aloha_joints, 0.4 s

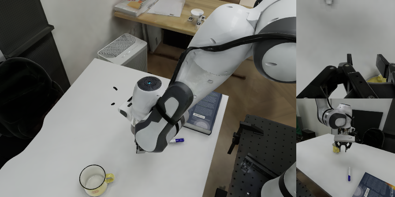R joints -6 27 5 -136 13 169 -47, 521 -9 124, 10 7 -99, -54 84 1, 46. Camera 297 411 962, 26 -60 -76, -92 -40 0
[-0.107, 0.473, 0.093, -2.375, 0.228, 2.944, -0.814, 0.52]

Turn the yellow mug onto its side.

[-0.463, 0.632, 0.583, -2.420, 0.326, 3.331, -0.991, 0.51]
